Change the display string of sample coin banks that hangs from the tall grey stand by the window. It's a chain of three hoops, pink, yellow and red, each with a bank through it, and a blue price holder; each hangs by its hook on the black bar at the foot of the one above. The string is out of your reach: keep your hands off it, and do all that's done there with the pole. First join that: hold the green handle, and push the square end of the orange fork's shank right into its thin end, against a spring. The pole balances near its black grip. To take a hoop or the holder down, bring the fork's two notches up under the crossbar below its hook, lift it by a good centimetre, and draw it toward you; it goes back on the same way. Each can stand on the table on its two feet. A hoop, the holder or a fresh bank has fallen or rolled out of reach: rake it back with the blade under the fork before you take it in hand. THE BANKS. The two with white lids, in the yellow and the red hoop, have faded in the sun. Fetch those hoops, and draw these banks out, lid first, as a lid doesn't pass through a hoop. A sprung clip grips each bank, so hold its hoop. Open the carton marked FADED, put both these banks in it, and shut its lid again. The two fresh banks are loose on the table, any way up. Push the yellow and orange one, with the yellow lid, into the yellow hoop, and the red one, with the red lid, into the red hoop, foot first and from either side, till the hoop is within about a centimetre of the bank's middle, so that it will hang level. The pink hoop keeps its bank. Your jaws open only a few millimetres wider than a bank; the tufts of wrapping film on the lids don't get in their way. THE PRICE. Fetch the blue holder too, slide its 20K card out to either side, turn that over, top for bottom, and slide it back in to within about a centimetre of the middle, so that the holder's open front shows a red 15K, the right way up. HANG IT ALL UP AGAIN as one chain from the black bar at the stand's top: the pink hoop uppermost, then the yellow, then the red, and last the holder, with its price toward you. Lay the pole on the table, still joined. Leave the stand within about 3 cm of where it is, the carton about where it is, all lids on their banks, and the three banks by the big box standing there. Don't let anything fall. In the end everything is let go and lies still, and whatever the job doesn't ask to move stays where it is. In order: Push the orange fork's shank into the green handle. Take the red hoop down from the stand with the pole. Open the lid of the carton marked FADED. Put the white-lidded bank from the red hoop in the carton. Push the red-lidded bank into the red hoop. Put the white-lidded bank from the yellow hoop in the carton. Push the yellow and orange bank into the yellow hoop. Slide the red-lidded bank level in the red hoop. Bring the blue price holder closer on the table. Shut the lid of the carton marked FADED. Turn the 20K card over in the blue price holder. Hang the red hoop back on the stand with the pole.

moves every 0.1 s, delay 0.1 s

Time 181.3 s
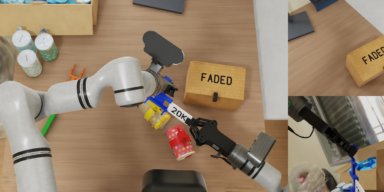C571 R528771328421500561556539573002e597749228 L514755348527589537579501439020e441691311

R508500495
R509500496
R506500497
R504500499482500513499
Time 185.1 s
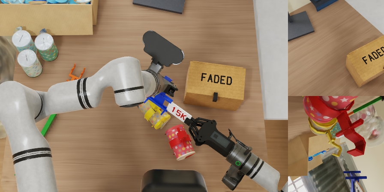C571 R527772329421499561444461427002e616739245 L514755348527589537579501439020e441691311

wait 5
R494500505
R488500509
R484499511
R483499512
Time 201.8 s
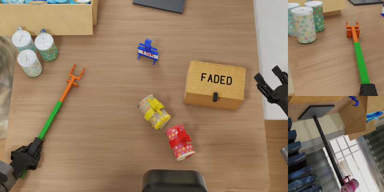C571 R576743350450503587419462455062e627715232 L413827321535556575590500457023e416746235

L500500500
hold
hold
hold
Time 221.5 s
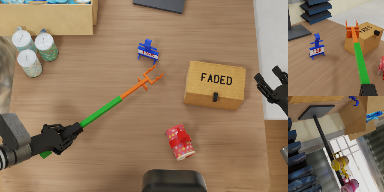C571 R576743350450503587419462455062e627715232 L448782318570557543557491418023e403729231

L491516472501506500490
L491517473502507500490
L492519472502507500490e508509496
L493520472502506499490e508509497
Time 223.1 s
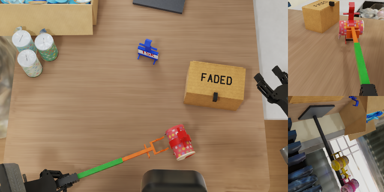C571 R576743350450503587419462455062e627715232 L446806292576558529535501406023e410736227

L509499502
L508499502e506506500
L509499502e506506500
L510498502
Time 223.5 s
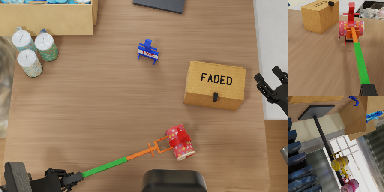C571 R576743350450503587419462455062e627715232 L449806293576558529535501406023e411738227

L508499502
L504499501
L502499500
L502499500
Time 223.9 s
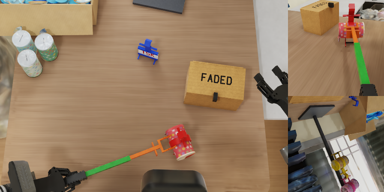C571 R576743350450503587419462455062e627715232 L451806293577557529535501406023e412738226

L502499500
L501498500
L501498500
L501498500
L501499500
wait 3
L504500503499501500490
L508501506
L510501507
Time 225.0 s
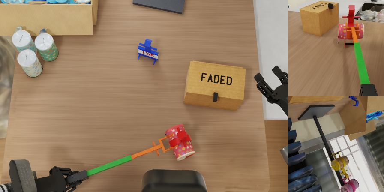C571 R576743350450503587419462455062e627715232 L452805294577557528535500406023e412739227

L511501505
L510500505
L509501504
L508500503
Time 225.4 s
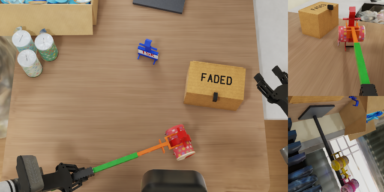C571 R576743350450503587419462455062e627715232 L457805296577557528534500406023e413740227

L507499503
L504496502
L501493501
L499490500
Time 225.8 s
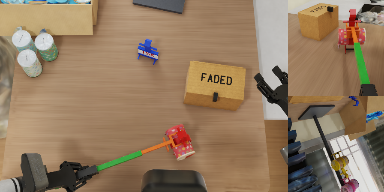C571 R576743350450503587419462455062e627715232 L459803297577557528534500406023e413740227

L498489500
L499485500
L499481500
L498474506500498501490
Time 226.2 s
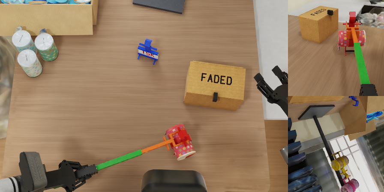C571 R576743350450503587419462455062e627715232 L459797297577557528534500406023e412738225

L497471511500495501490
L496469521501491501490e500496494
L495472525501489500490e501498496
L497475526501490500490
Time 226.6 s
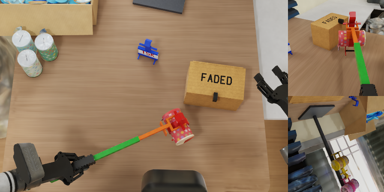C571 R576743350450503587419462455062e627715232 L458784305573558537546499411023e411735223

L499477524501491500490
L499479524501492501490
L499481524501492501490
L500483525501492501490
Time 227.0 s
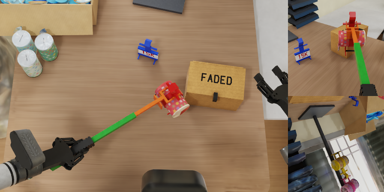C571 R576743350450503587419462455062e627715232 L458777313568558545556498417023e409734224

L501484525501493501490
L501485524502494501490
L501486524502494501490
L502488524502494501490
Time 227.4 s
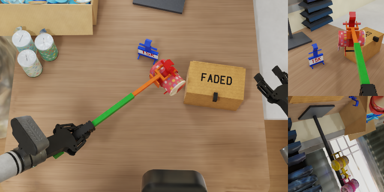C571 R576743350450503587419462455062e627715232 L460771323563558552564499424023e407733228

L503488524502494501490
L504489524501494501490
L504489524501495501490
L505490524502495501490e498506520
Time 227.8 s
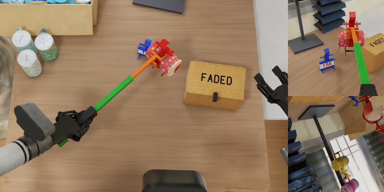C571 R576743350450503587419462455062e627715232 L461768331559559556570498429023e406734234

L505491524502495501490e500507520
L507492524502495500490
L507492524502495501490
L508492524502495501490
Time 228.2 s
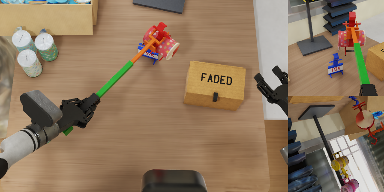C571 R576743350450503587419462455062e627715232 L464766339554559560575498434023e405736242

L509492524503495500490
L509493524503495500490
L509493524502495500490
L510494523502495500490
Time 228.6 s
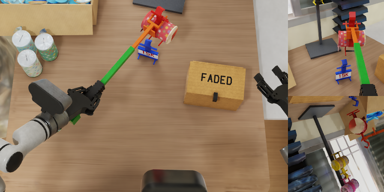C571 R576743350450503587419462455062e627715232 L468765348548559565581499441023e407739252

L511496522502495500490
L512496522502495500490
L512496522502494501490
L512497521502494501490
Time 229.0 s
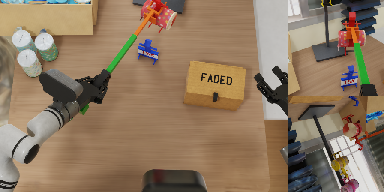C571 R576743350450503587419462455062e627715232 L471765355543559568585499447023e411742260

L514497520502494500490
L514497519502494499490
L514498518502494500490
L515498516502493500490
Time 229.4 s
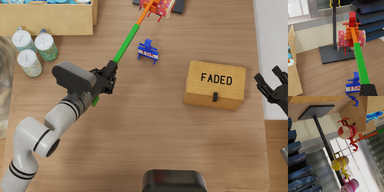C571 R576743350450503587419462455062e627715232 L476766362536559572589500455023e419746268

L516498514502493500490
L517497510502493500490
L517497508502492500490
L518496508502492500490
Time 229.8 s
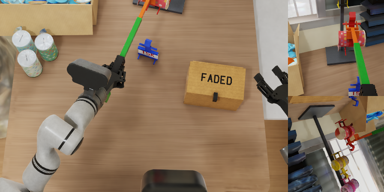C571 R576743350450503587419462455062e627715232 L482767365528559576594500465023e429749274

L518495509502493499490e521500518
L518496518501494499490e516494524
L515495525502495501490
L512493522502496501490
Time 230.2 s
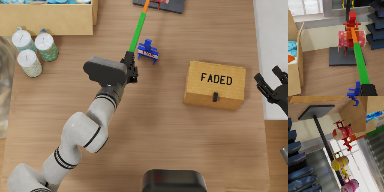C571 R576743350450503587419462455062e627715232 L489767371520559578597500475023e437749281

L510494517
L505495517e496488514
L503495517e492487513
L501494515
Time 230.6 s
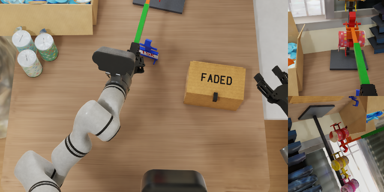C571 R576743350450503587419462455062e627715232 L492767376520560578597500476023e440746287

L500494513
L501495511
L501495511
L501495510e495492507
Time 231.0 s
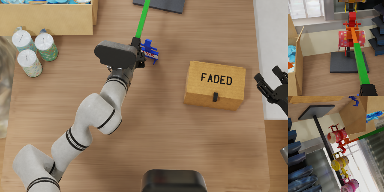C571 R576743350450503587419462455062e627715232 L493767380520560578597499476023e439744290

L501494510e495492507
L499494509
L499494506
L500495503
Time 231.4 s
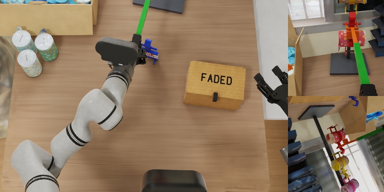C571 R576743350450503587419462455062e627715232 L493767381520559578597500476023e439742291

L499495503
L499495503
L499495504
L499496503
L499497502
hold
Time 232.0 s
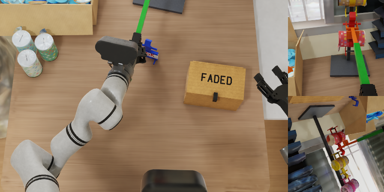C571 R576743350450503587419462455062e627715232 L493766382520559579597500476023e439742291

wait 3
L502502505
L504503509501500500490
L506504512
L508505513501500500490
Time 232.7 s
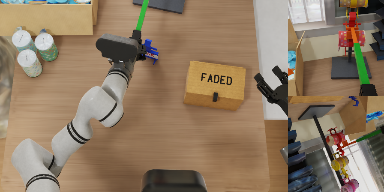C571 R576743350450503587419462455062e627715232 L494766385519558579597501476023e440741292

L507503513
L506501513
L505500512
L505500511e499491508
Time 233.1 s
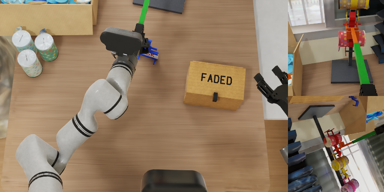C571 R576743350450503587419462455062e627715232 L496767391519557580597501476023e442739295

L504501509e498492507
L502500507
L501503504
L501506501
